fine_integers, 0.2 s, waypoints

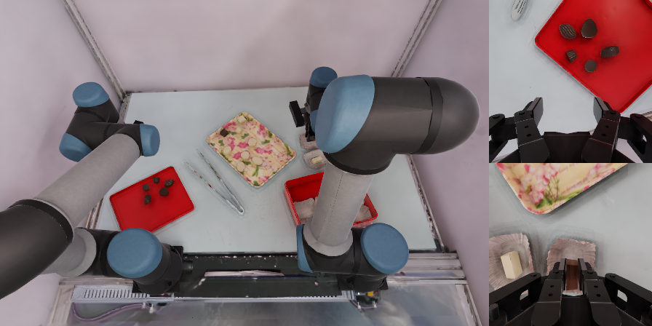R 462 -206 54, 1 0 -100, 98 18 1, 13. L 334 408 144, -1 1 -100, -94 34 1, 59. Camera -189 2 960, 51 3 -86, -1 -100 -4
46184,-20561,5361,20037,24145,71,1349,33385,40806,14353,18092,-25660,-136,5949

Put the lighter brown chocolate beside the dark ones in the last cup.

46071,-20559,3716,20029,24224,-4,0,33381,40803,14350,18089,-25655,-136,5956
